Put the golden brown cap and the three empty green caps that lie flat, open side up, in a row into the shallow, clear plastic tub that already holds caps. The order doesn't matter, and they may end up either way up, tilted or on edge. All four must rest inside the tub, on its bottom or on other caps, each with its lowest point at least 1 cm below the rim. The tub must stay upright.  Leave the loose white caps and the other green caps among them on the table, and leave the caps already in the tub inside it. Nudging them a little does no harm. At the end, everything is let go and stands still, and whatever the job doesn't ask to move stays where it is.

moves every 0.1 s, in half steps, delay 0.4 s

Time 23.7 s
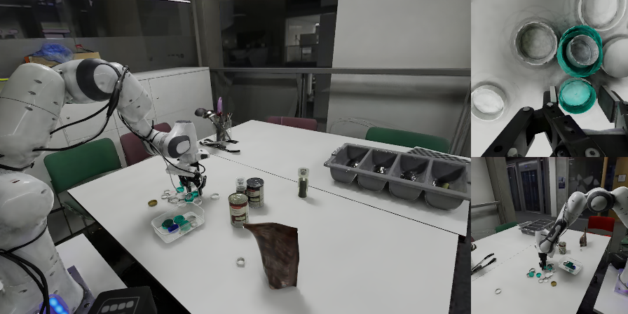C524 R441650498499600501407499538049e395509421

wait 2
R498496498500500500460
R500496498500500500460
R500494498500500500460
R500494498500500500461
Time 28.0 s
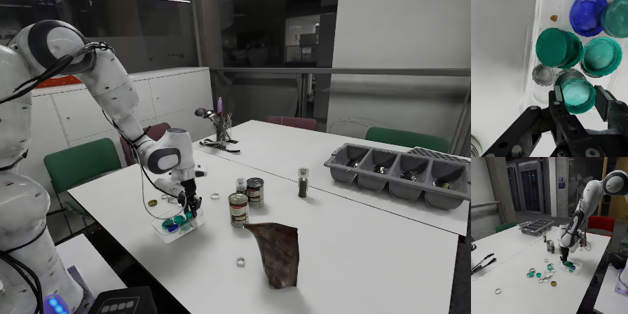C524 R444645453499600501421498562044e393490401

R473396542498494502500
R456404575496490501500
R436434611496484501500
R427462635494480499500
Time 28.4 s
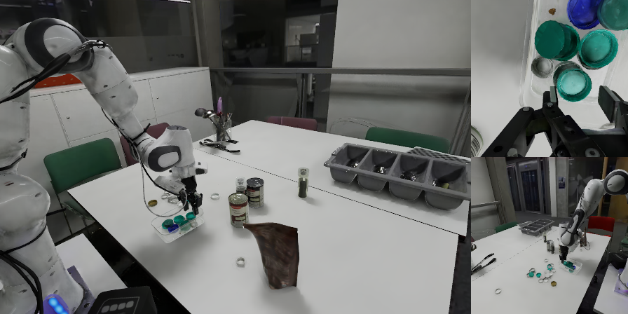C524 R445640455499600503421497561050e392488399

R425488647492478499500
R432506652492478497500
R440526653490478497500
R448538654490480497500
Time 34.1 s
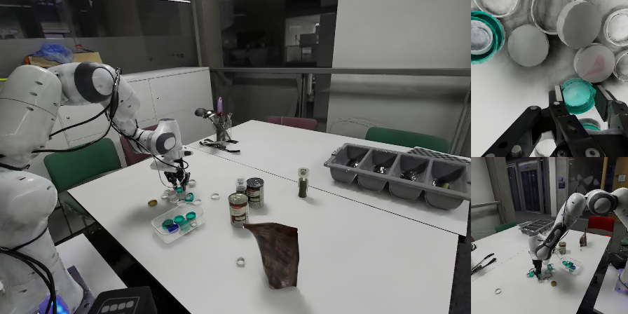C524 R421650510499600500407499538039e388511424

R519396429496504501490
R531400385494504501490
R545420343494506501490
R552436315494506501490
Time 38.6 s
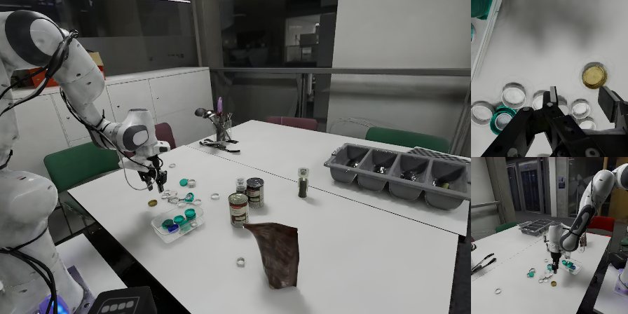C524 R400632481497600503407496538050e379486399

R504510503497502494500
R504500503499502494500
R504496499499502494500
R504498497497502494500
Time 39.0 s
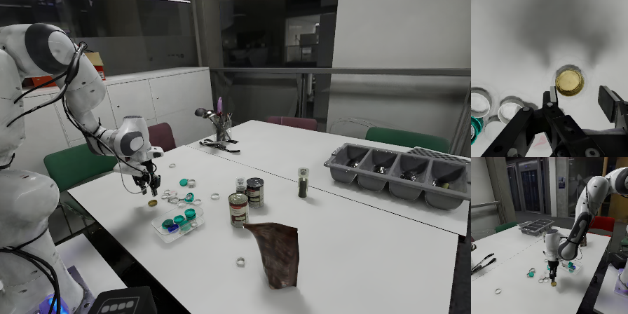C524 R395640484496600502407496537050e378490405

R504498497
R502498498
hold
R501498496
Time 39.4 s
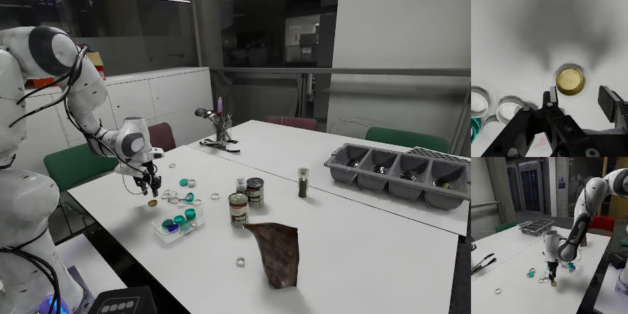C524 R395640485498600502407497537050e378490407

R501498496
R501498496
R499498496
R499498496
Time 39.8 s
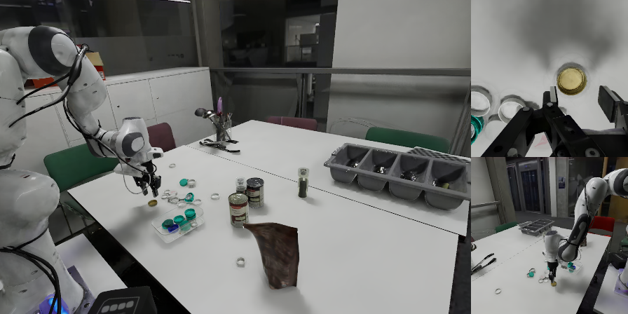C524 R395640485499600501407499538050e378490407

hold
hold
hold
hold
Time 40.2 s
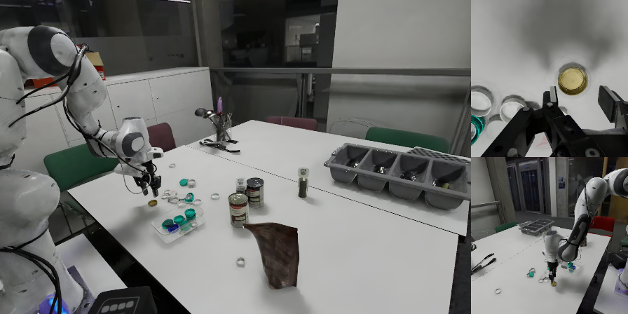C524 R396640485499600501407499538050e378490407

R498514500
R498528498
R498538498
R498544500
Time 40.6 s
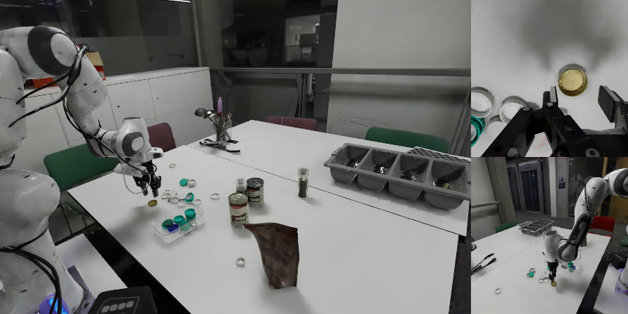C524 R396640485499600501407499538050e378491407

R499544504
R499540510
R500538512
R500534514
R498534514
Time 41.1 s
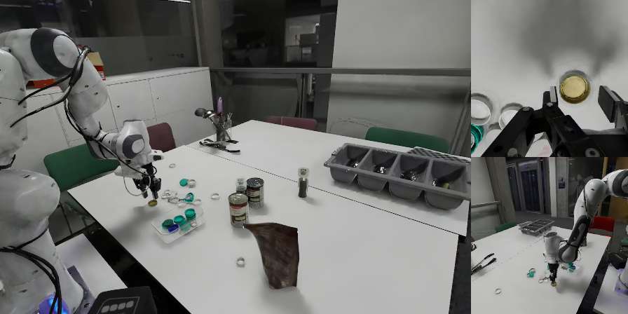C524 R395643483499600499407499538050e378492409

R498530514
R498526512
R498520512
R498516512
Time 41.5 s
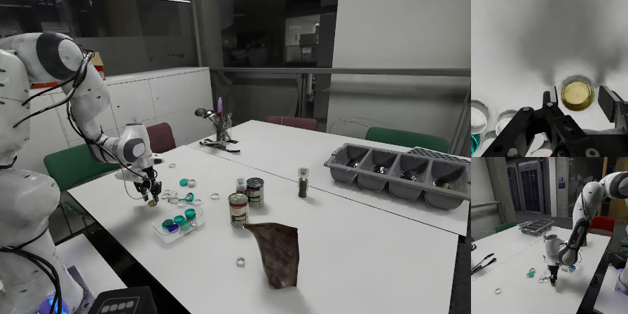C524 R395647483499600498407500538050e378494411

R498512512
R498512512
R497512510
R497510506
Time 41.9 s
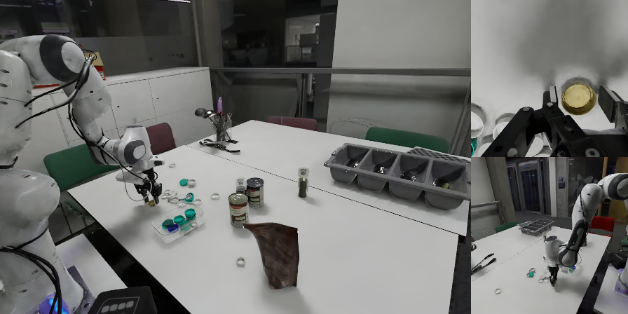C524 R395648483499600498407500538050e378495412

R497506504
hold
hold
hold
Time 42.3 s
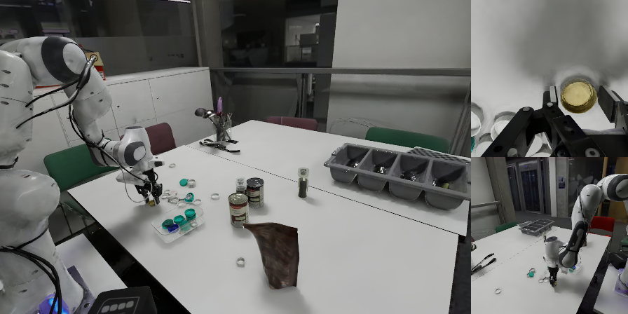C524 R395650484500600500407499537050e379496413

hold
hold
hold
hold
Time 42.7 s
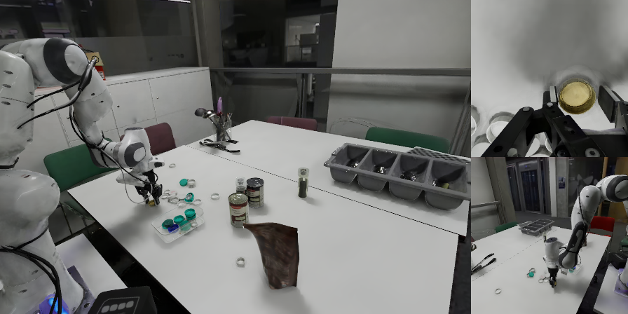C524 R395650485499600501407499537050e379496414

hold
R502498498
R502498498
R502496498500500502460
R500496498500498502460
R500494498500498502460
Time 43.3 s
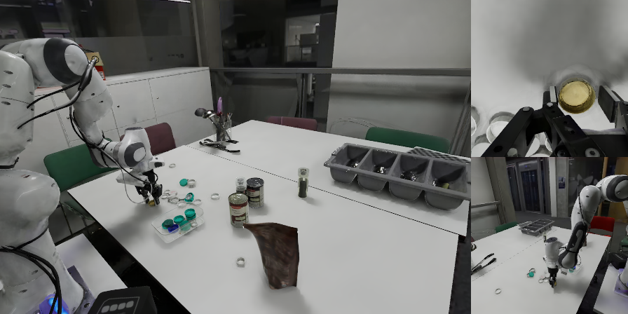C524 R395650485499600501407499538050e379496414

R500494498498498500462
R499472496498498500462
R499450496498498500462
R508416483498494500490
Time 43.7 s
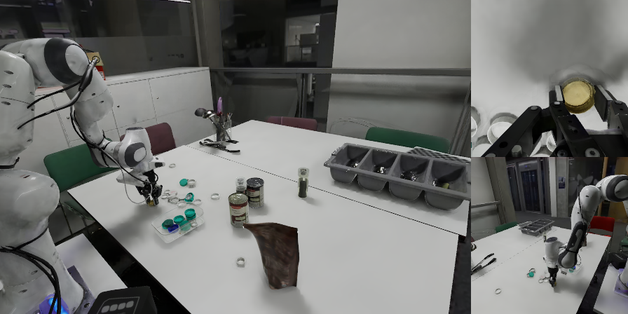C524 R395650485498600501408498538038e379496413

R516392468498490500490
R546390419498480500490
R570398374498472500490
R593422334496464501490
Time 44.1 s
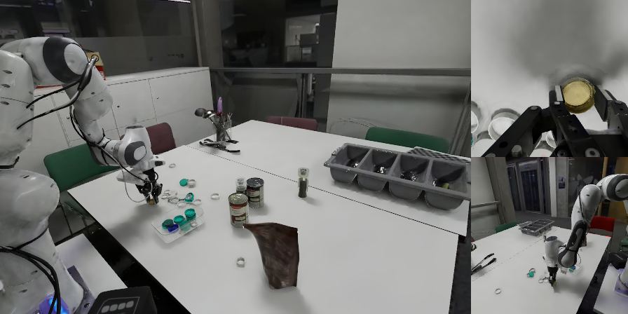C524 R395646486498600501408498538038e379493410

R602442315496460501490
R601458309496456501490
R598470311498454500490
R587488325500458500490
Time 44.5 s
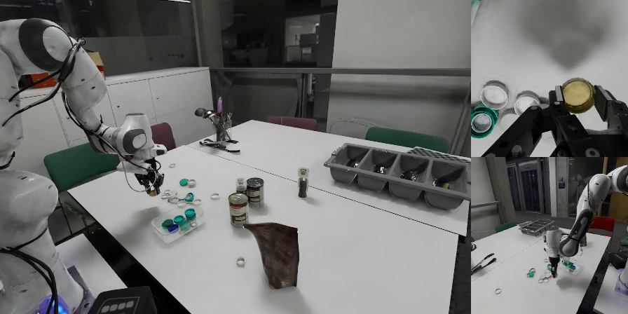C524 R404633476498600502404497528038e380486398

R581504340502462500490
R557534385502472498490
R536558425502482498490
R513566464502488498490
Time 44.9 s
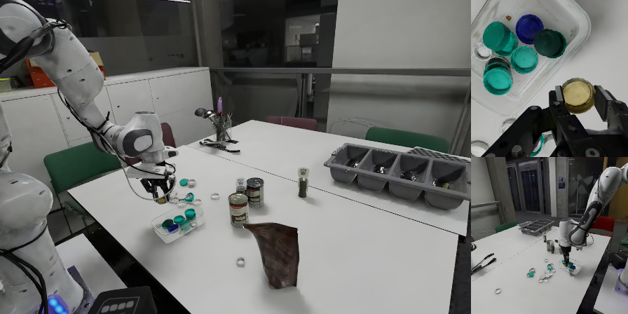C524 R421629450497600499400497508038e382480384

R504570487502492498490
R504554497
R502536502
R504518503
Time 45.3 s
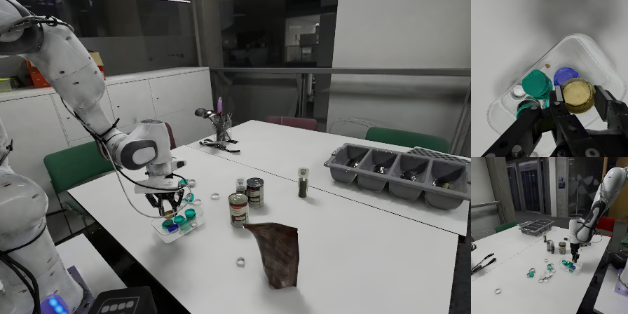C524 R428634435497600499400497498038e384479381

R505506507
R507502507
R507500507
R505502507
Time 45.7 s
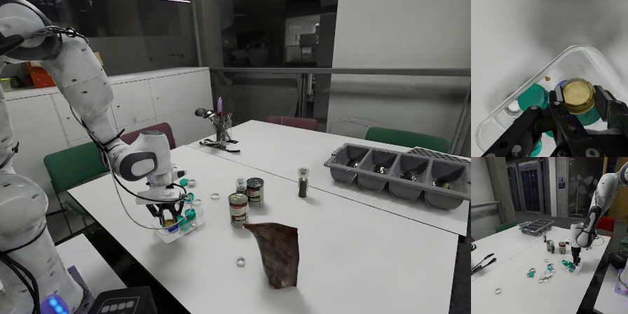C524 R428640434497600499400497496038e387481386

R505502505
R503502504
hold
hold
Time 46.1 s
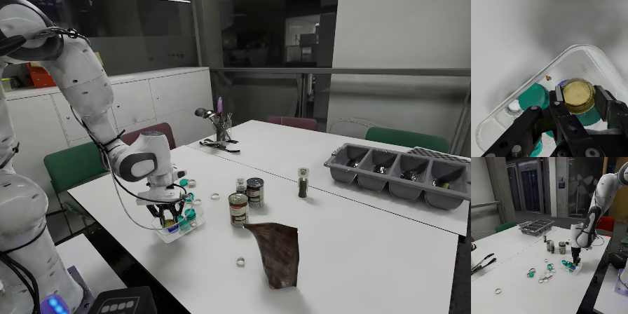C524 R429640434498600500400498496038e387481386

hold
hold
hold
hold
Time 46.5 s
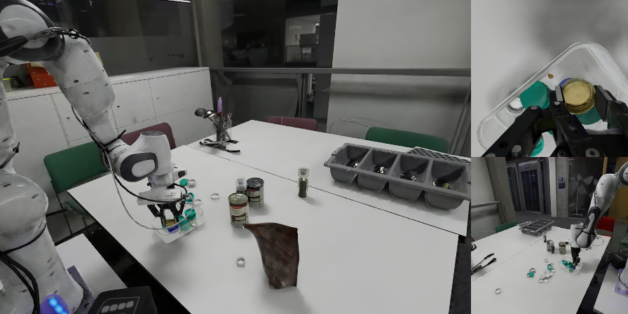C524 R429641435498600500400498495038e387482387

R498498500500500500514
R500498500500500500512
R500480498500500500512
R500462498500502500507
R500426498
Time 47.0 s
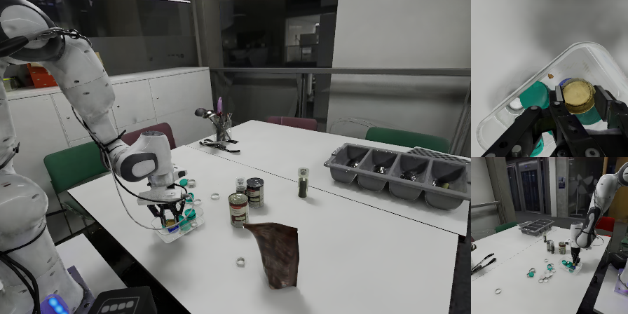C524 R429641435498600500400498495038e387482387

R499392494
R497372490
R496364486
R494384483
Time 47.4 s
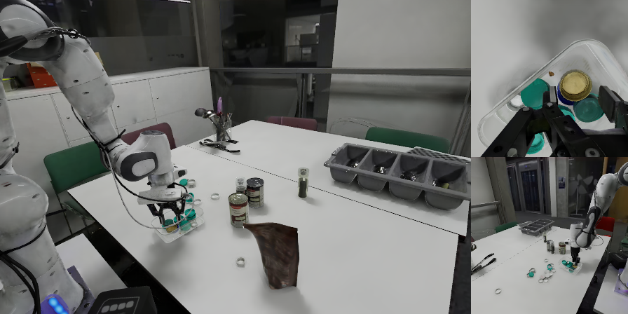C524 R429639436498600500400498495050e385480384

R495406478
R497442476
R499468474494502499500
R501486474494502499500
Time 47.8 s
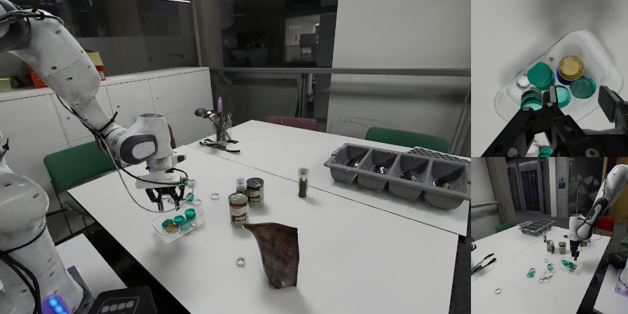C524 R430622438497600502400497494050e380477372

R501494474494504499500
R502494473494504499500
R502494473494504499500
R501494478494502499500
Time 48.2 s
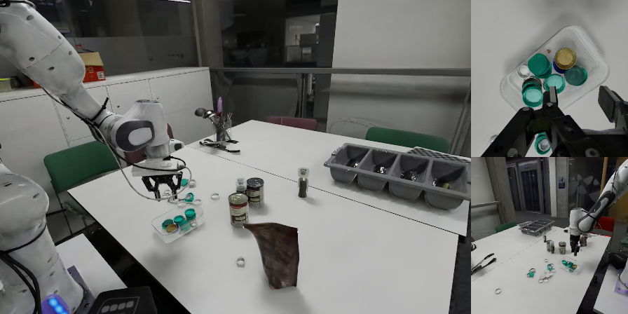C524 R429616438497600503400497494050e376475365

R500494484
R499494490
R499496496
hold
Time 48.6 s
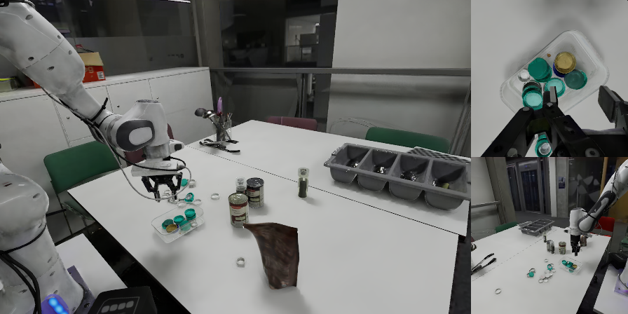C524 R429616436497600500400497495050e375475364

hold
hold
hold
hold
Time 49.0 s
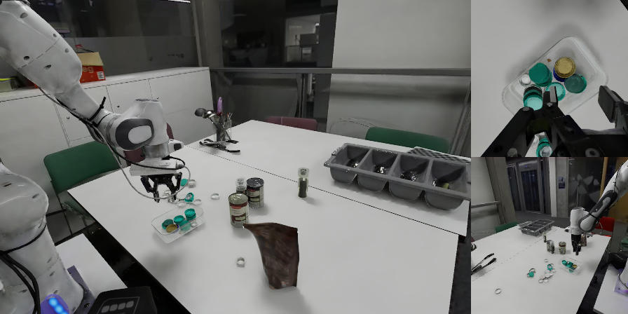C524 R429615434497600499400497496050e375475362

hold
hold
hold
hold
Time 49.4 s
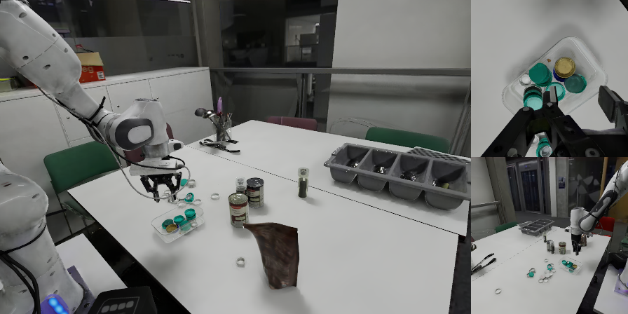C524 R429615434497600499400497496050e375475362

hold
hold
hold
hold
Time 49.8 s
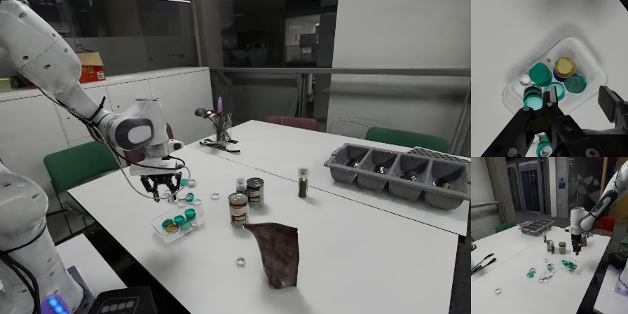C524 R429615434497600499400497496050e375475362

hold
hold
hold
hold
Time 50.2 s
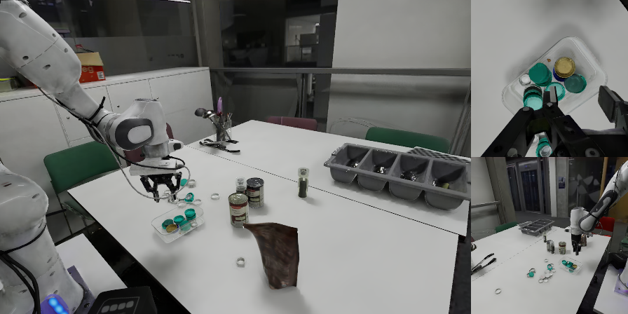C524 R429615435497600499400497495050e375475362

done
